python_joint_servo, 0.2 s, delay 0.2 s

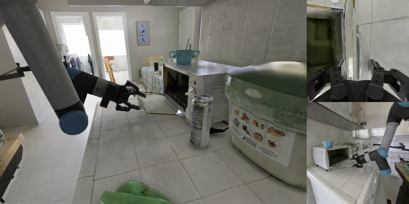R joints -177 -46 126 -232 -102 96, 617 114 66, 87 -17 -47, -46 9 -88, 48. Camera 411 -460 305, 40 84 -37, 90 -44 -4
arm.servo_j([-3.088, -0.798, 2.199, -4.044, -1.788, 1.684])
arm.gripper.move(0.048)

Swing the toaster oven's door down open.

arm.servo_j([-3.079, -0.757, 2.210, -4.094, -1.795, 1.689])
